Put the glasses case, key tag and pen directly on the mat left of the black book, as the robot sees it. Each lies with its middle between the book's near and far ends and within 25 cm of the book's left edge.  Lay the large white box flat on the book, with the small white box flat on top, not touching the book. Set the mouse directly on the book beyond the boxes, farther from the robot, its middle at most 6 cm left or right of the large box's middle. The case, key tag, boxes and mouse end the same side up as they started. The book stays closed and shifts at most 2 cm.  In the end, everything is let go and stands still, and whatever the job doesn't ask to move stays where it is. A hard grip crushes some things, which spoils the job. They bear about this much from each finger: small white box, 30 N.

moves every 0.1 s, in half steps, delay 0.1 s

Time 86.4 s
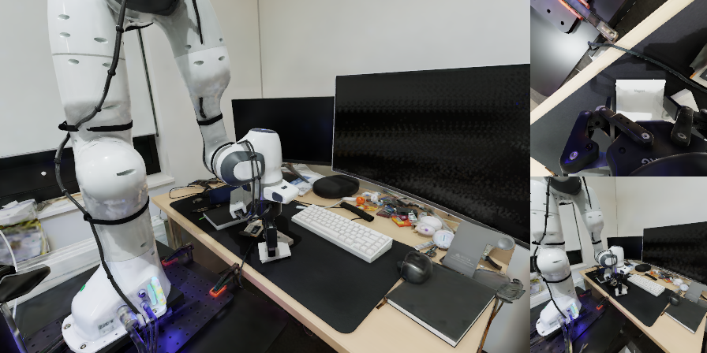C520 R497617416499600500491500600088e442456389

hold
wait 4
R495504503
R489508506
R489508506
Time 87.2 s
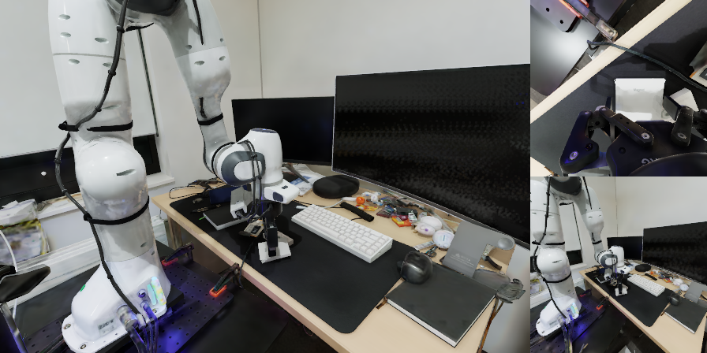C520 R497617416499600500491500600088e442456389

R493506506
R495504505
R496502503
R497500505
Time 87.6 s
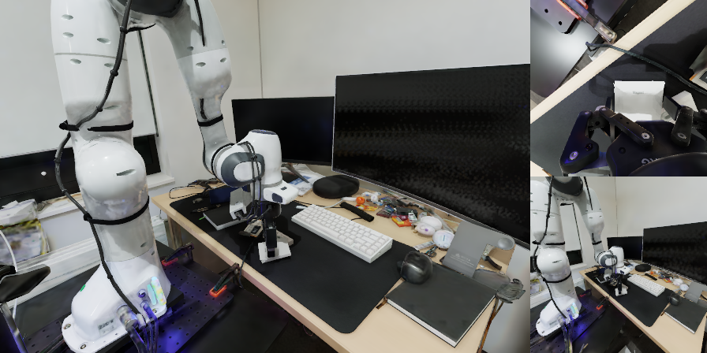C520 R497618417499600500490500600088e443457390

R497500505
R496500503
R496500503
R496500503
R496500503
R496500501
hold
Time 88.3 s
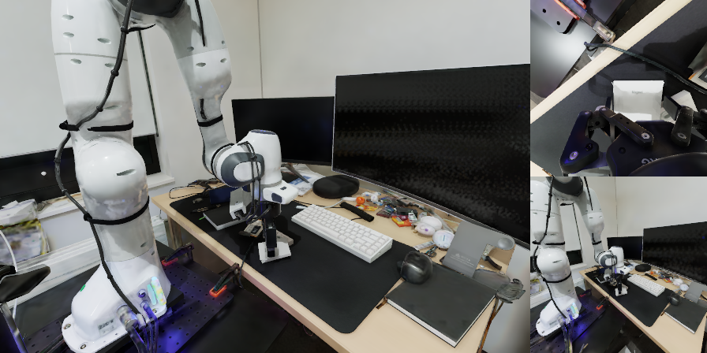C520 R496618417499600500491500600088e443457390

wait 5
R498506498
R497514496
R495518497
R495522497
